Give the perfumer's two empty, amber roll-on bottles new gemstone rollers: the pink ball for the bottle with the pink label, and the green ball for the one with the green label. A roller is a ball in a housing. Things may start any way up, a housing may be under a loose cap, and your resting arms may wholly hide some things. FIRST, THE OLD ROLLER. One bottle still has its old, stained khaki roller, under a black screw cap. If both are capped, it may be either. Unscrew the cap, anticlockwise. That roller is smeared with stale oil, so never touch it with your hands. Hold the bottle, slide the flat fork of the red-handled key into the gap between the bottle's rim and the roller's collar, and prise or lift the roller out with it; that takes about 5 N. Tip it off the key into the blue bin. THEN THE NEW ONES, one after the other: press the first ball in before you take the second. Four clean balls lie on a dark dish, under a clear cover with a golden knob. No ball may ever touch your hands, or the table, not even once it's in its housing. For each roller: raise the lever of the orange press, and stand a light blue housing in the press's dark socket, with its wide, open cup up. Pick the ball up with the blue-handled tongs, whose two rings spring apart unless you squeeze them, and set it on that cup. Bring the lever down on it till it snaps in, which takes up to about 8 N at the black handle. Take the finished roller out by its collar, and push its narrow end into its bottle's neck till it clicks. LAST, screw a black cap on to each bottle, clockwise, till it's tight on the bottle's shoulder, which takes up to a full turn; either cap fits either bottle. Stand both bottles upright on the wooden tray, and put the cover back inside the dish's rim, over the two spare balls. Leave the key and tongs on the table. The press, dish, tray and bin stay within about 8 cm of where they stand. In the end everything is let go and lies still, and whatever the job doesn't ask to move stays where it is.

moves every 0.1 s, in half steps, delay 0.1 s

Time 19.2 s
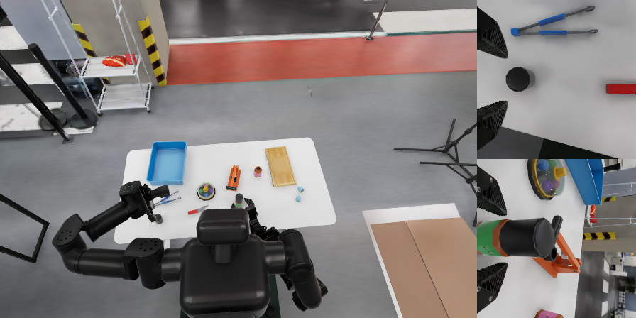C557 R501845399462537585591500541043e569791274 L395829371505600500533499406058e361735303

R499502498500500500460
R499502498500500500460
R499502498500500500460
R499502498500500500460
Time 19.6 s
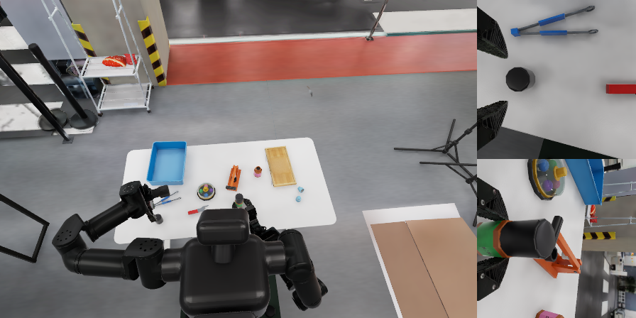C557 R501845399462537585592500540044e569790274 L395829371505600500533499406058e361734303

R499482498 L507488514505512497510
R499462498 L518474529508526494510
R493414507506494488490 L536452558516550489508
R488374521516490477490 L552436578526570485500
R474364533525484466490 L557428585534584486500
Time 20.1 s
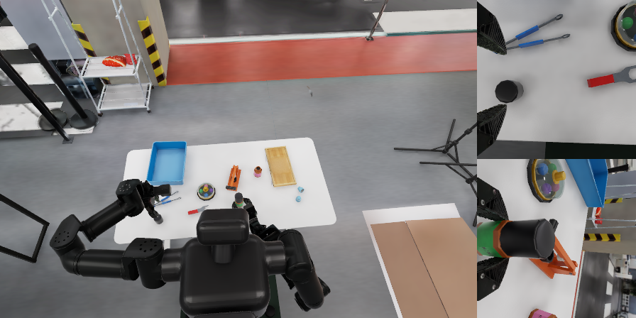C557 R501834399463540584590490544044e572790277 L403820381515599508498509400067e361733302

R464380535529480458490 L560432580540590487500
R450396547536472436490 L565442569544590489500
R435398557545464418490 L568448562549590493500
R426420561548460411490 L570458551554586497500
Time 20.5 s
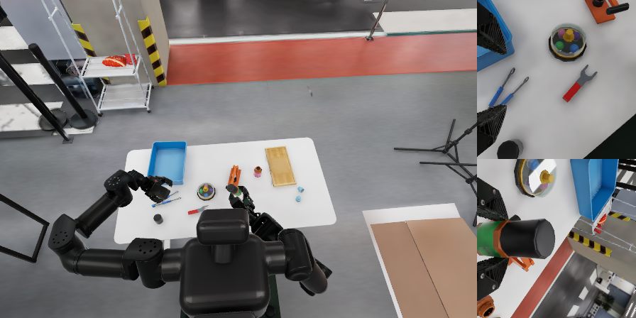C557 R494817408466538586564442551044e577789296 L417807396532592523440539430067e361732305

R423450558548460411490 L569464542555582498500
R442496543536468429490 L572470533558580503500
R458516531525478448490 L573472532563578507500e510520525
R483514517513490474490 L575476523567576509500e507520510
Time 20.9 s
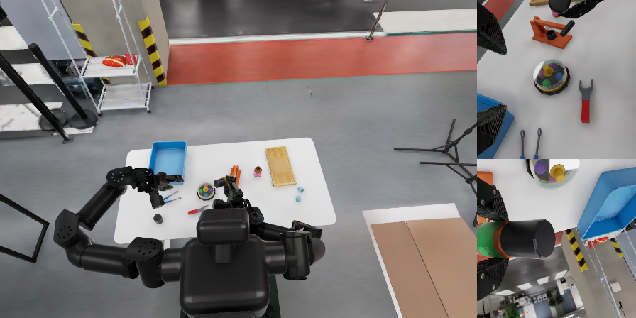C557 R484814416466535587515410541044e577784323 L431801404548579538415553496067e362734309

R489496508505496494490 L580478517568572511500
R495486506 L584486505572568516500
R496488505 L588492497575564516500
R496488505 L587508478577560520500
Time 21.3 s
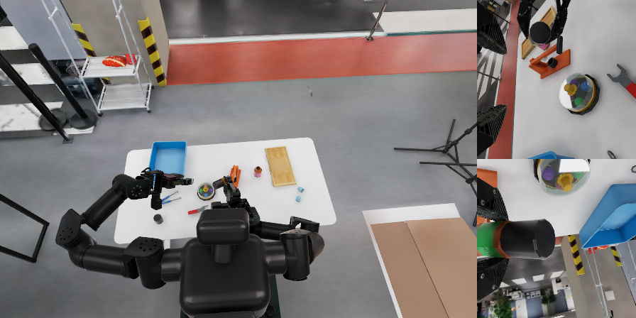C557 R483816417465535587511409541044e576783327 L446796410561561551425525561067e363737308

R497488507 L584522466578556521500
R498488504 L584538449575548523500
R500492503 L579548445574542522500
R498496501 L564546445553530517500
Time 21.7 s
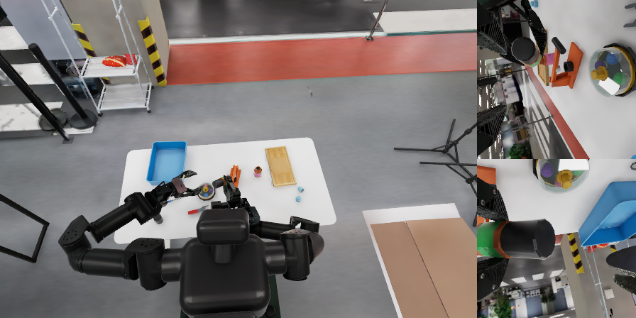C557 R483815417465534587511409540044e576783327 L462798405571539558453466581067e363742304

L541544457535516512500
L520524479516508506500
L508518487
L499508498
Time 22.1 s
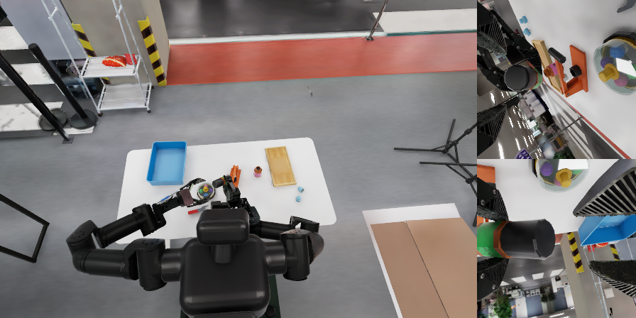C557 R482814417465534588512409540044e576783327 L467803400574534558461451578067e364746304

L500506497
L500506497
L500506497
L500504497
hold
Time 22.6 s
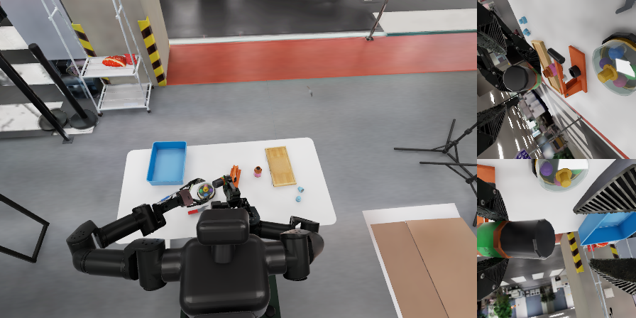C557 R482814418465534588512409540044e576783327 L467803399574534558461452578067e365747304

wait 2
L510506508499498498500
L521512517
L533518526499498498500
L537520533498496501500
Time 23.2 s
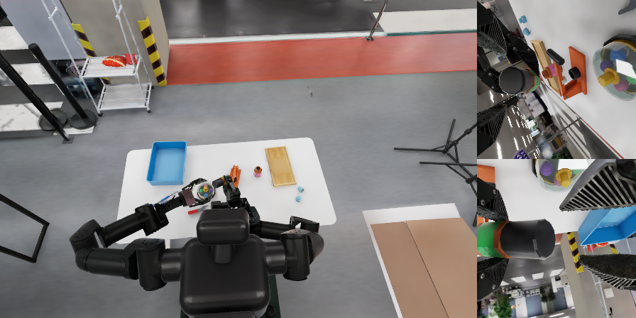C557 R482814418465534588512409540044e576783327 L471806402574534558459453579067e367750307

L533514530
L527506525
L511504516503500500460
L503500508502500499460
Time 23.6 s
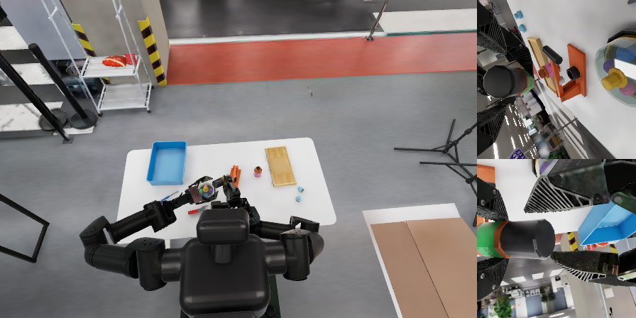C557 R482814418465534588512409540044e576783327 L476809406573535559459453578061e370755311

L498498504500500500460
L500498503500500500460
L501500502500500500460
L501500502500500500460
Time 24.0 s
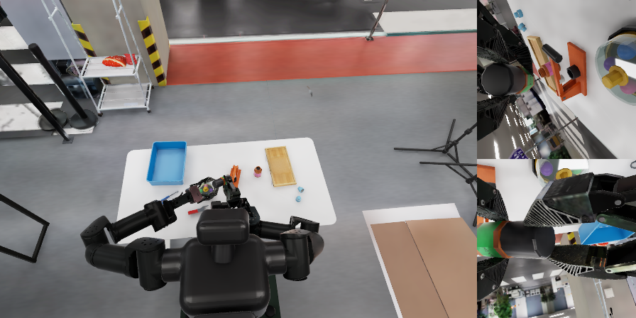C557 R482814418465534588512409540044e576783327 L476808406573534559459453578042e370755312

L501500502500500500460
L500498500489494491490
L500498500476488480490
L500498500456480465490
L500498500441472451490
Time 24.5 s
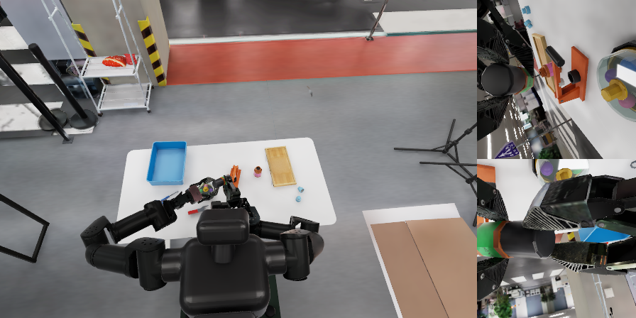C557 R482814418465533588512409539044e576783327 L476808407573535559446476581042e371756311

L498498501436470447490
L497500500435470448490
L497500500435470448490
L498500501435468448490
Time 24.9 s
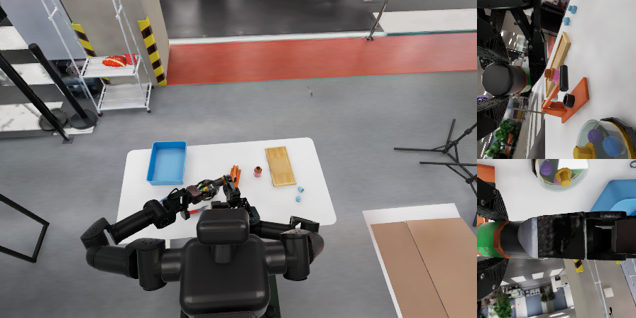C557 R482814418465533588512409539044e576783327 L476808407573534559432537563042e371757310

L498502501435468448490
L498500501436468447490e506520484
L496500501436468447490e507522483
L496500501435468448490
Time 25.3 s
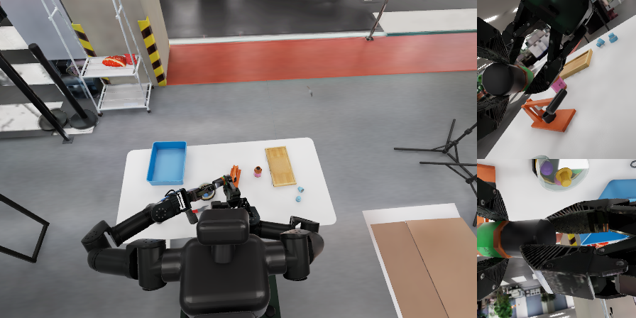C557 R483814418465533588512409539044e576783327 L476808407573534559447583518042e372760308

L496502501435470448490
L497502502436470447490
L497502502435468448490
L496502501435468448490
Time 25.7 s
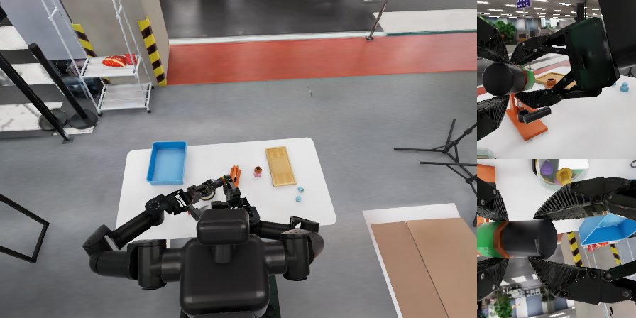C557 R483814418465534588512409540044e576783327 L475808406574534559485593466042e373763305

L496502501435468448490
L496502501435468448490
L497502500435468448490e514528475
L497502500435468448490e518530473
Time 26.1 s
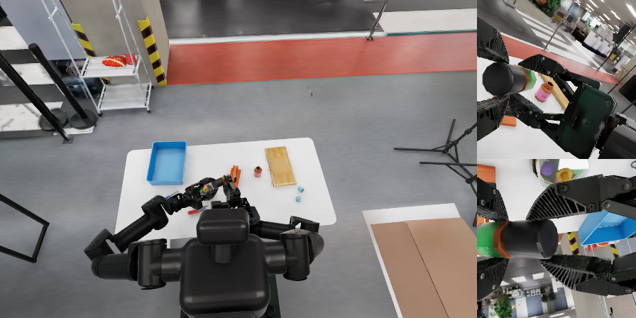C557 R483814418465534588512409540044e576783327 L475808406573534559529563428042e375767302

L496502501435468448490
L496502501435468448490
L497500500435468448490
L496500498433468446490
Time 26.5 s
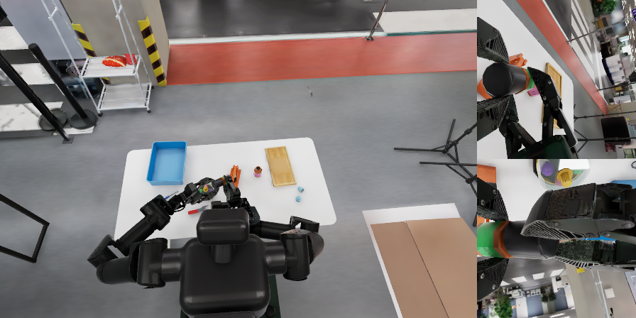C557 R483814418465534588512409540044e576783327 L475808406573534559561506421042e379772298

L497500500435470448490
L496500501435470448490
L497500500433468446490
L497502500435468445490e543540482
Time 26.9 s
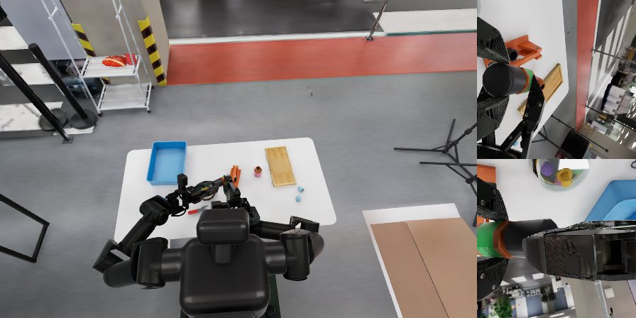C557 R483814418465534588512409539044e576783327 L475808406573535559567447449042e384778296

L497502500436470447490e549540483
L497502500436470447490
L497502500450476459490
L497502500465482471490
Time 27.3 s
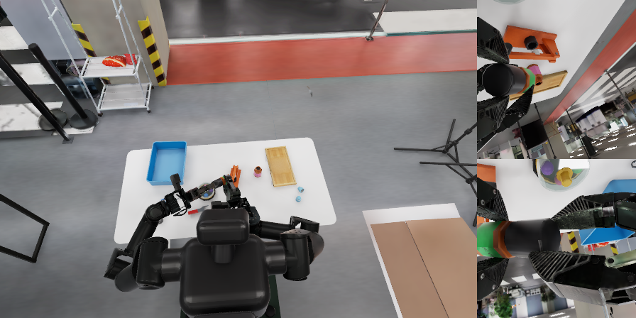C557 R483814418465533588512409539044e576783327 L475808406573534559548412492042e392784293

L497502500483492485490
L500502500495498496490
hold
hold
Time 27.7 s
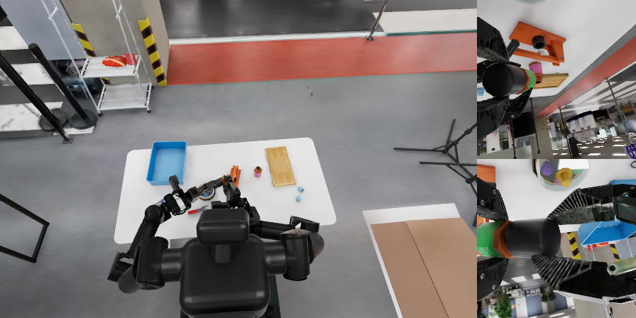C557 R483814418465534588512409539044e576783327 L475808405573534559542409500042e394786292

hold
L497500500491498494490
L494498499483496485490
L494498499480494482490
L494498499477492482490
R504500502 L493498497474490479490
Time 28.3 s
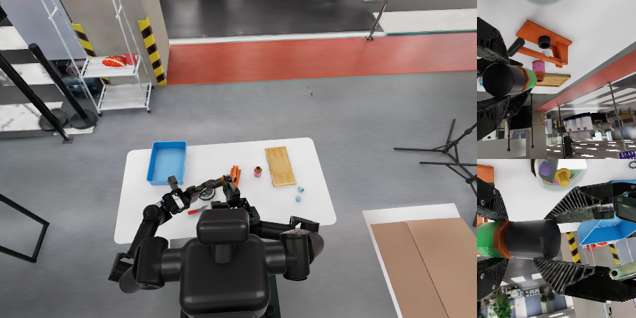C557 R482814417465533587512409540044e576783327 L474807405574534558531406515042e395786291

R506502501 L491498494472488478490
R507502503 L488496494471486476490
R507502503 L490496492470486477490
R506502501 L490496492470486477490
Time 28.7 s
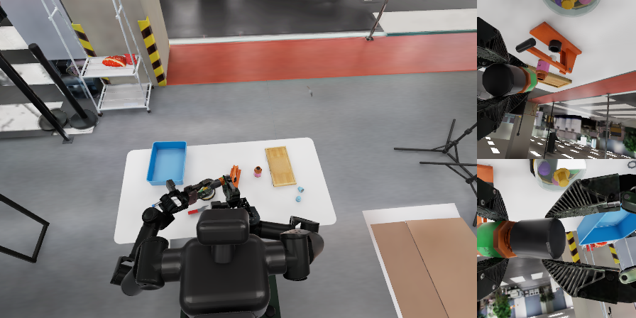C557 R482814417465533587512409540044e576783327 L472807404575534557513408538042e398788288

R504502502 L490494492471484476490
L490496492471484476490
L490494492471486476490
L485492489476488480490
